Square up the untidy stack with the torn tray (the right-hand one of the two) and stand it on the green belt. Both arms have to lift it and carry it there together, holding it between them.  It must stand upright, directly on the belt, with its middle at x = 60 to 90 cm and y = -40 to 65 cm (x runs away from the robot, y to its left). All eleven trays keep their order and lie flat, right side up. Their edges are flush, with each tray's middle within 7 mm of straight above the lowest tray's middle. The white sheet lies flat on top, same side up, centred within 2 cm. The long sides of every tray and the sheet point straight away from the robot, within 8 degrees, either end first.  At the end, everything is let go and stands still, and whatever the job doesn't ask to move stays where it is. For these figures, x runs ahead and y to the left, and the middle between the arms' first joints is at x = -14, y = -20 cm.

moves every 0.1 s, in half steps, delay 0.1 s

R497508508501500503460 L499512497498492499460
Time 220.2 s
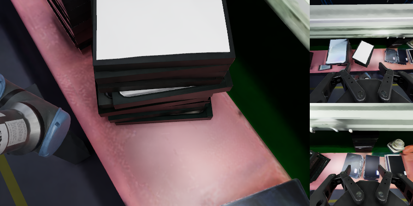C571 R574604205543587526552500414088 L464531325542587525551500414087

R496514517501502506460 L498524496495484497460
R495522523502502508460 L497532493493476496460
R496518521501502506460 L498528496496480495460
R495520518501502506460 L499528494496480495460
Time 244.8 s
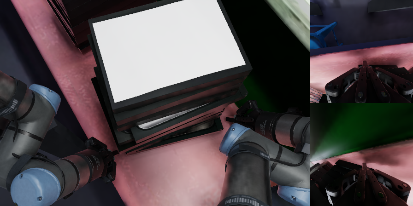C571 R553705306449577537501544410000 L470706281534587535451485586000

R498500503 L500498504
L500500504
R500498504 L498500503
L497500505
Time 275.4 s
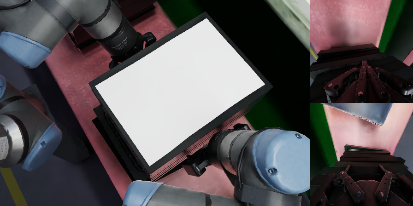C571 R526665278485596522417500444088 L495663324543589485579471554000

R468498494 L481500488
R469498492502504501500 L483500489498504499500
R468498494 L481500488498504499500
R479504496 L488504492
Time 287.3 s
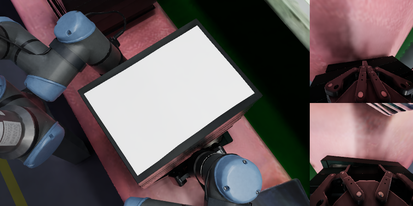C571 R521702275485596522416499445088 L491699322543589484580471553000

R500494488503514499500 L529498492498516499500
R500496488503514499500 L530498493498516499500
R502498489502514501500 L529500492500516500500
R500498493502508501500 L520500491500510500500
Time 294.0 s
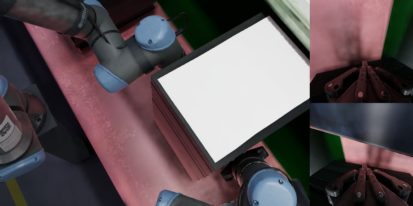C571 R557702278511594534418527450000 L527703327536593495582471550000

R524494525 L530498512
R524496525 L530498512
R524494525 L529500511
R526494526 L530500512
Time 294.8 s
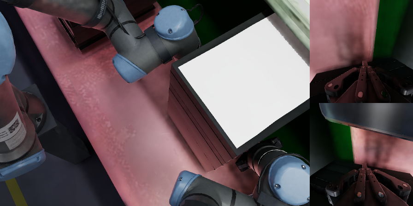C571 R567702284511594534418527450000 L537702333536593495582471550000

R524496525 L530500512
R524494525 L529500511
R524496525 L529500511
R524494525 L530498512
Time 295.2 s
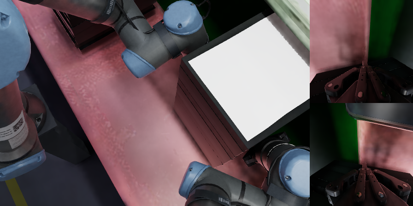C571 R572702287511594534418527450000 L542703336536593495582471550000

R524496525 L530500512
R524494525 L530500512
R525496523 L530500512
R525494523 L531498510
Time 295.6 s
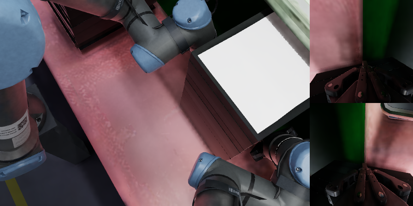C571 R577702290511594534418527450000 L547703339536593495582471550000

R525496523 L531498510
R524496525 L529500511
R524496525 L530500512
R524494525 L530500512
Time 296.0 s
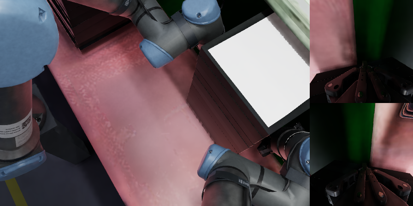C571 R582702293511594534418527450000 L552703342536593495582471550000

R525494523 L531498510
R525496523 L530498509
R524496525 L530498509
R524496525 L530500512
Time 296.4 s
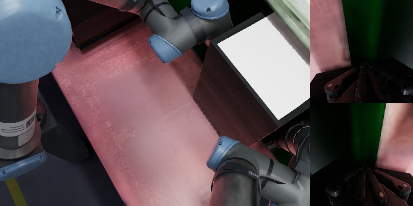C571 R587702296511594534418527450000 L557703346536593495582471550000

R524496525 L530500512
R524496525 L530500512
R524496525 L530498512
R524494525 L530500512
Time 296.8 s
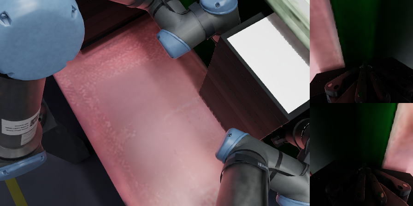C571 R592702299511594534418527450000 L562703349536593495582471550000

R524494525 L530500512
R524496525 L529500511
R524496525 L530498512
R524496525 L529498511
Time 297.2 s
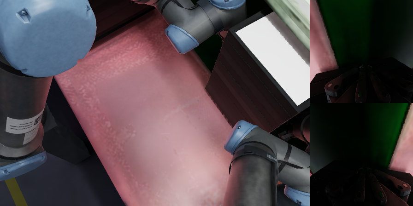C571 R596702303511594534418527450000 L567703352536593495582471550000

R524496525 L530500512
R524500525 L529502511
R524500525 L530504512
R524500525 L530504512
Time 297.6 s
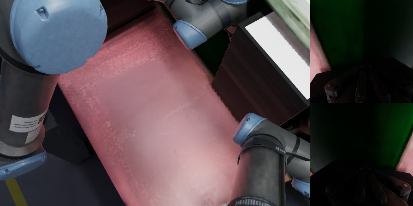C571 R601702306511594534418527450000 L572703355536593495582471550000

R524498525 L530504512
R524498525 L530502512
R523500524 L529504511
R523502524 L529504511
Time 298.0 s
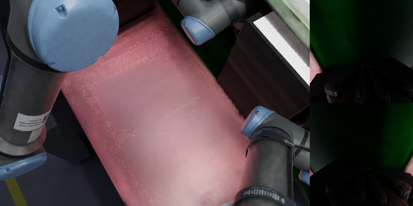C571 R606703309511594534418527450000 L577704359536593495582471550000

R521504523 L528506508
R514500519 L519504503
R512502515 L518506502
R511502516 L518506502
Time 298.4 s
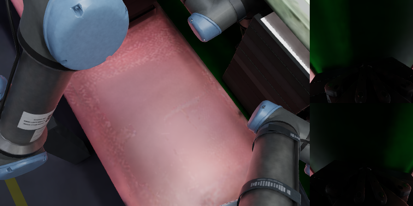C571 R610704312511594534418527450000 L580705361536593495582471550000

R514504519 L521508504
R513504517 L519508503
R509502515 L516506501
R508502514 L513506501
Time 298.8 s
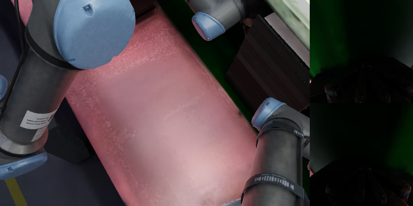C571 R613705313511594534418527450000 L583706363536593495582471550000

R506502513 L512506500
R506504513 L512508500
R507504512 L511508498
R505504510 L511506498
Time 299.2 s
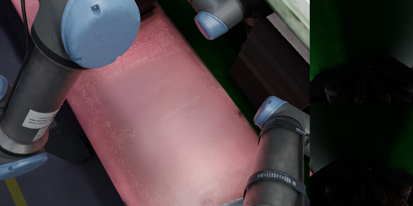C571 R615706314511594534418527450000 L585707364536593495582471550000

R505502510 L511506498
R502502511 L511504498
R502500511 L508506495
R501502510 L508504495
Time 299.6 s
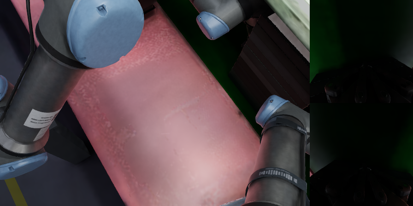C571 R616707315511594534418527450000 L586708365536593495582471550000

R500500507 L505504496
R501500506 L504502498
R500500504 L502502497
R500500504 L502502497
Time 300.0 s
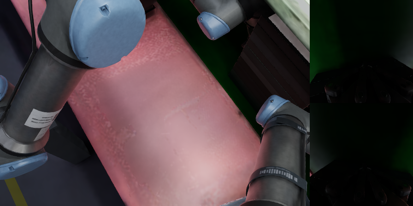C571 R616708315510594534418527450000 L587709365536593495582471550000

R501498503 L501502498
R502500501 L500502500
L499502502
R503502499 L496504502
R502502497 L496504502
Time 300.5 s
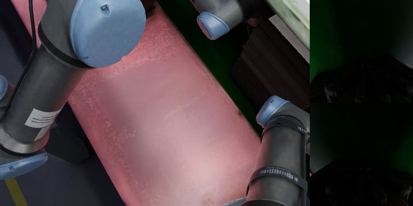C571 R616709315510593534418527450000 L587709365536593495582471550000

R503502495 L495504504
R503504495 L497502505
R505502496 L497502505
R502502497 L498502503
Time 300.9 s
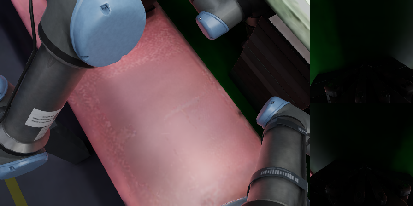C571 R617709315510593535418527450000 L586710365536593495582471550000

R502502497
hold
hold
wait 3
R496494491500498500540 L490494501500500500540
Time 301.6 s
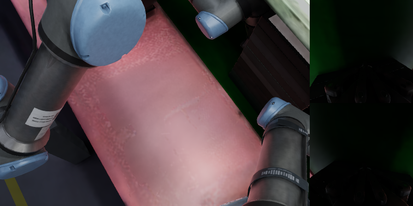C571 R617709315510593535418528450000 L586710366536593495582471550000

R493488481500498500540 L481488500500500500540
R495486482500500500540 L484486499500500500540
R491484485500500500540 L486482496499500497540
R485484486500500500540 L482484491501500498540
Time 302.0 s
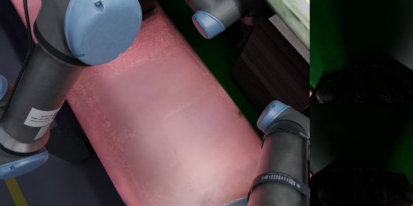C571 R616708312510593534418527449033 L583709365536593494582472550033

R479482482500500500540 L474480488501500498540
R475484484501500498536 L475482487500500500534
R472488484501500498524 L475486484500500500521
R472492484501500498511 L475490484500500500508
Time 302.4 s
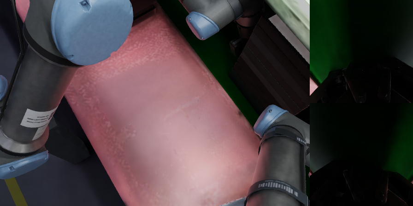C571 R612706309510593534418527449082 L579707363536593494582471550083

R472492484 L472490484
R471490486 L475490484
R471490486 L473488483
R471490486 L475488484
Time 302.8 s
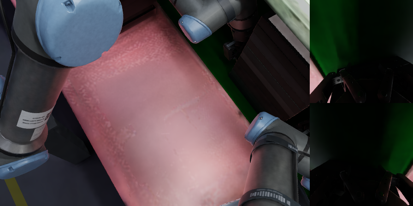C571 R608705305510593535418528449088 L574707360536593494582472550087

R472492484 L473488483
R471490486 L476490485
R482492491 L485492490
R483492494 L487492491
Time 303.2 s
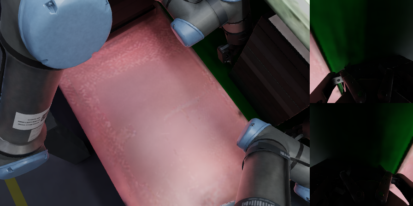C571 R603705302510593535418528449088 L569706357536593494582472550087

R484494492 L485492490
R479494492 L481492488
R482494491 L483492489
R485492493 L488492492
